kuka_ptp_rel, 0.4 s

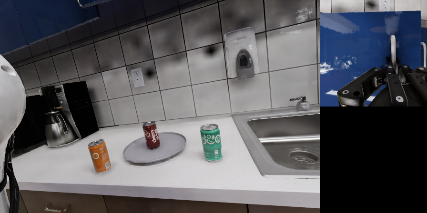R joints 10 -54 -2 -137 2 152 -8, 438 58 668, 92 17 -35, -19 98 -2, 8. Camera -41 -276 275, 92 35 -17, 31 -93 -19

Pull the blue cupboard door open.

PTP_REL {A1 5.58, A2 -14.44, A3 -9.88, A4 0.73, A5 0.24, A6 -16.31, A7 -10.81}
GRIP(0.0)
